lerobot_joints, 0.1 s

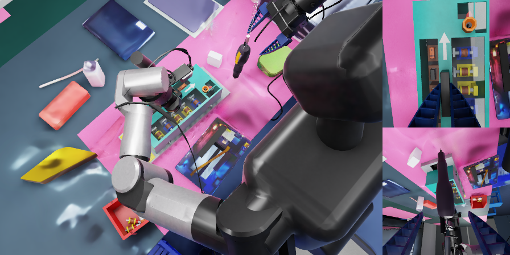R joints -29 -110 51 -117 -151 35 3, 321 -260 275, 25 59 -77, -92 40 0, 79. L joints -61 29 -51 -70 71 74 139, 421 7 121, -2 -35 -94, -100 6 0, 14. Camera 62 298 1150, 23 -24 -94, -73 -69 0
{"right_j1.pos": -29.2, "right_j2.pos": -110.3, "right_j3.pos": 50.5, "right_j4.pos": -116.5, "right_j5.pos": -151.3, "right_j6.pos": 34.6, "right_j7.pos": 2.7, "right_grip.pos": 77, "left_j1.pos": -60.8, "left_j2.pos": 28.7, "left_j3.pos": -50.8, "left_j4.pos": -70.4, "left_j5.pos": 70.5, "left_j6.pos": 74.1, "left_j7.pos": 139.4, "left_grip.pos": 14}

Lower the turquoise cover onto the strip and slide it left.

{"right_j1.pos": -29.2, "right_j2.pos": -110.3, "right_j3.pos": 50.5, "right_j4.pos": -116.5, "right_j5.pos": -151.3, "right_j6.pos": 34.6, "right_j7.pos": 2.7, "right_grip.pos": 78, "left_j1.pos": -60.6, "left_j2.pos": 29.6, "left_j3.pos": -50.5, "left_j4.pos": -70.7, "left_j5.pos": 71.0, "left_j6.pos": 74.4, "left_j7.pos": 139.9, "left_grip.pos": 0}
